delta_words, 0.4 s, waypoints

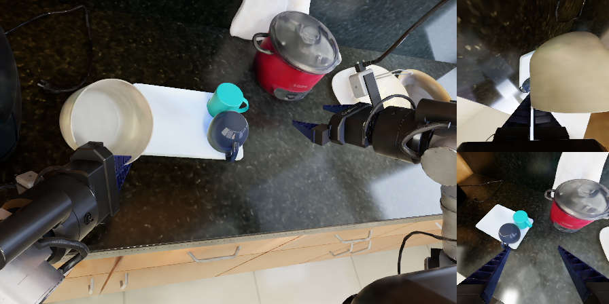R 388 514 426, -44 67 60, 81 1 58, 103. L 32 566 277, 38 54 75, -28 -70 65, 6. Camera 701, 32 82 48, 93 -36 0

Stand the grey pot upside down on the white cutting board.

R right 0 open 1 L right 17 up 12 away 48 tipaway 18 cw 9 tipleft 22 close 6
